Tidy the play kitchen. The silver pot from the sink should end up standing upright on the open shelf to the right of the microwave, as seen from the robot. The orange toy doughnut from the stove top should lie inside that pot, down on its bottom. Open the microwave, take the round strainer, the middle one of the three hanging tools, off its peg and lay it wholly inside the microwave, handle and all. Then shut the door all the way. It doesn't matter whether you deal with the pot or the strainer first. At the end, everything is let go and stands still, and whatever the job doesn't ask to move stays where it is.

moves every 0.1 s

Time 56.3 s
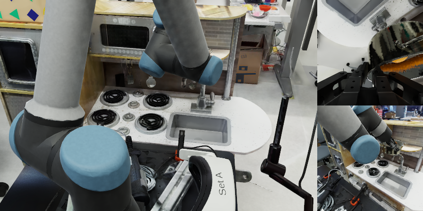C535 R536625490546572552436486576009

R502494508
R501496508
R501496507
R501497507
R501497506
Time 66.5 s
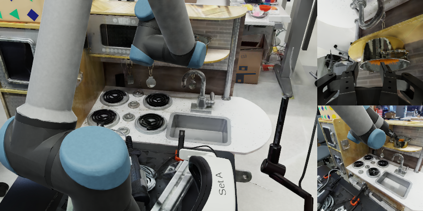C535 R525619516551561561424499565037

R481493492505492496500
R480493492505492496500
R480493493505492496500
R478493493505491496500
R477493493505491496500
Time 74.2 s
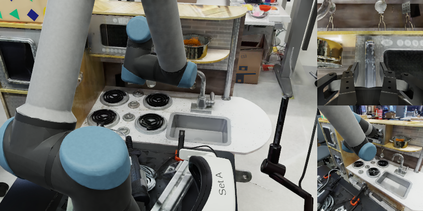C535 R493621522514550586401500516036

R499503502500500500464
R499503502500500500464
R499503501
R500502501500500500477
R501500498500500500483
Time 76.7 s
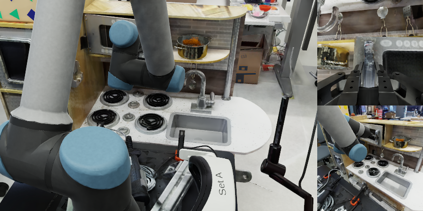C535 R489621512526549583404500529017

R493500482499508500490
R493500482499508500490
R492500482499508500490
R491500480500509500490
R490500479500510500490
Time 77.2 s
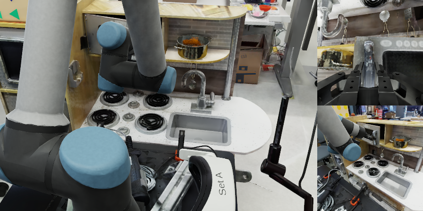C535 R487621507533550581407500537017

R489500478500511500490
R489500479500510500490
R488500479500511500490
R488500479500511500490
R487500479500511500490
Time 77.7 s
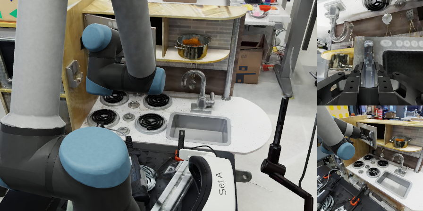C535 R483621501541549577412500547017

R486500479500511500490
R486500479500511500490
R486500480499510500490
R486500480499510500490
R485500481499510500490
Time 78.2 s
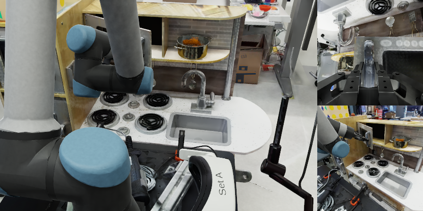C535 R479621495549550572417500556017

R485500481500510500490
R484500481500511500490
R484500481500511500490
R484500482500510500490
R483500482500510500490
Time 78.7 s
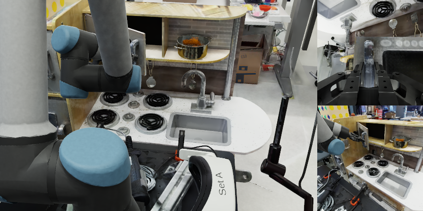C535 R474621490556550567424499564017

R483500482500510500490
R482500483500510500490
R483500484499510500490
R484500485499510500490
R485500486499509500490
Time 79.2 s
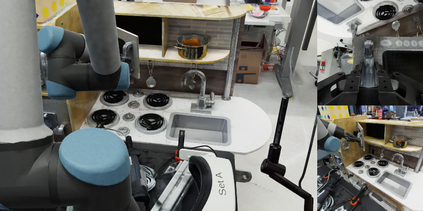C535 R468621485562550561430499572017

R486500487500508500490
R487500488500508499490
R489500490500507499490
R490500491500507499490
R491501492499506499490
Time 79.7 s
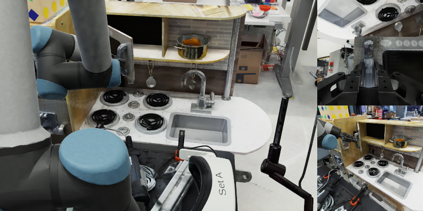C535 R464621482566550556436499577017

R491501492499505500490
R492501493499505500490
R493501493499504500490
R493501494499504500490
R494501494499504499490
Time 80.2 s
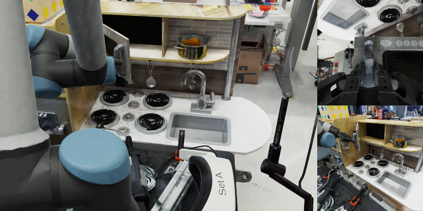C535 R462621481569550553439499580017

R495501495499503499490
R495501495500503499490
R496501495
R496501496500502500490
R497501496499502500490
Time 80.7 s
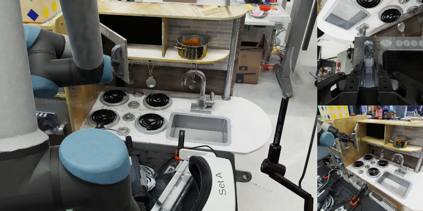C535 R460621480570550551442499581017

R497501496
R497501496499502500490
R497501496
R497501496499503499490
R497501496
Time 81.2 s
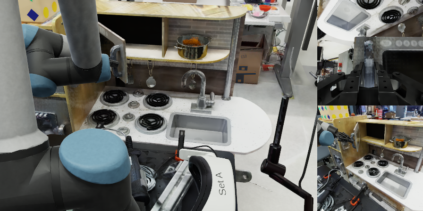C535 R459621479571550550443499582017

R497501496
R497501496
R498501496499502499490
R498501496
R499501497499502500525
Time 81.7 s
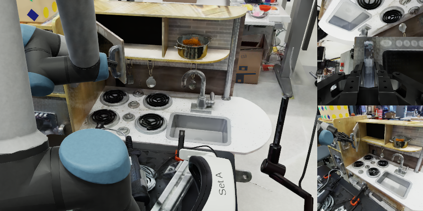C535 R458621479572550549444499583017

R500501497499501500525
R500501497499501500525
R500501498500500500525
R500500498500500499518
hold
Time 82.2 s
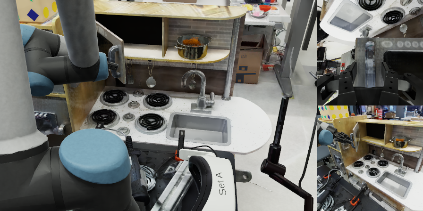C535 R458622478572550548445500584042

hold
hold
hold
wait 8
R496497498
R492494495
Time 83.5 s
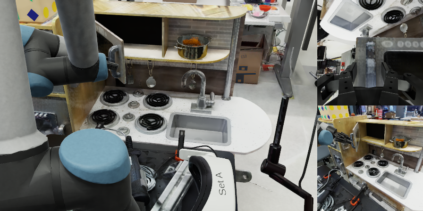C535 R458621478573549548445500583042

R488491492
R485488490
R483486488
R483486487
R484486488
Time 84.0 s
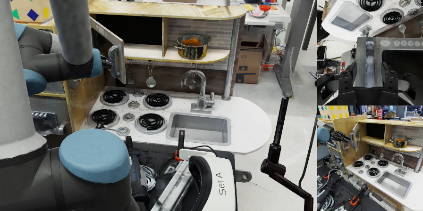C535 R453619475572550548445500583042

R487489489500499501500
R491491490500497501500
R495494491499496501500
R498496492499495501500
R504499492498490501500
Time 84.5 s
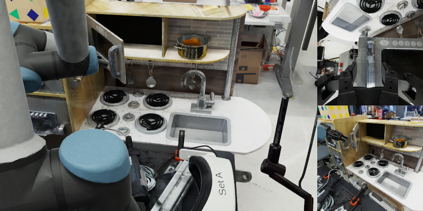C535 R451617472571551550442500582042

R509502492497486502500
R510502493497487502500
R513504493497484502500
R515505492496483502500
R518507492496481502500
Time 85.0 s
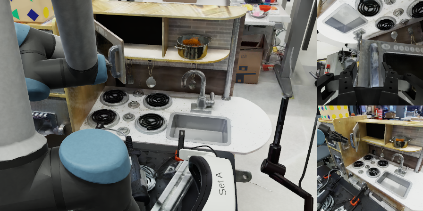C535 R454618470561554558431502572042

R514505493497485501500
R515505493497484501500
R516505493497483502500
R517506492496482502500
R519507491496480502500
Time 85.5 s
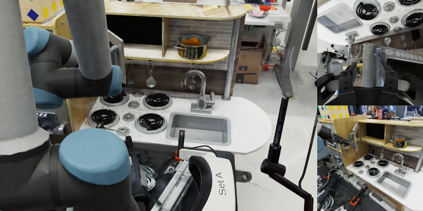C535 R458621468549558565419503558042

R519507491495479502500
R519508491495479502500
R515505493497484502500
R515505492497484502500
R515505492497483502500
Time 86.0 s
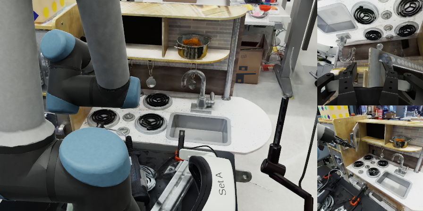C535 R463624466534562570409504541042

R517507491496482502500
R514505493497485502500
R514505493497484502500
R515506493497484502500
R517507492496482502500
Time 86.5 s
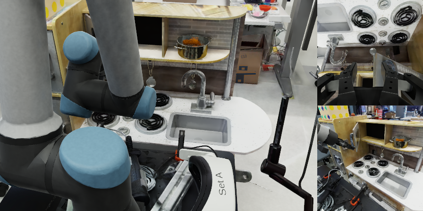C535 R468626464520566573403503524042

R513505493497486501500
R514506493497485502500
R515507494497484502500
R517508494496482502500
R514507495497485502500
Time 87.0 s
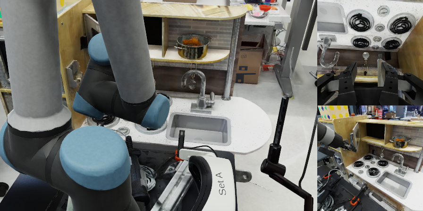C535 R472628462506569572400502507042

R514507499497486502500
R514508503498487502500
R515510506498487501500
R515509507498488501500
R513509511499491501500
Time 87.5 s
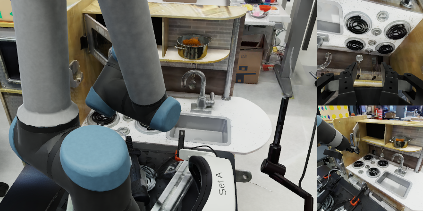C535 R477631463495571570400500493042

R512509514499493501500
R511510517500495500500
R510510519500496500500
R510510520500496500500
R509510520500497500500
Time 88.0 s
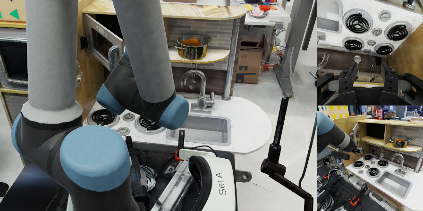C535 R480634468491571569401500487042

R509510521500497500500
R507508516
R507508517500497500500
R507508517
R507508519
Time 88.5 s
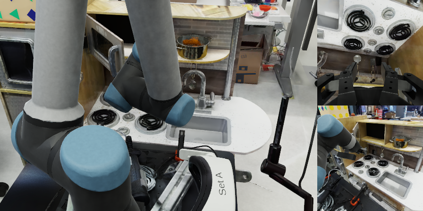C535 R482637473489571569401500484042

R507509520500497500500
R507509521
R508510521
R508510521500497500500
R508510521
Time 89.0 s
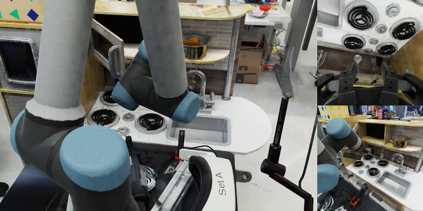C535 R484640479487571569402500482042

R508510521500497500500
R507510521
R507510521500497500500
R507510521
R508510521501497500500
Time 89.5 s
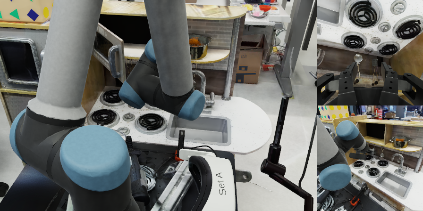C535 R486643486485571568402500479042

R508510522
R508510522501497500500
R507510521
R507510521500497500500
R507510521
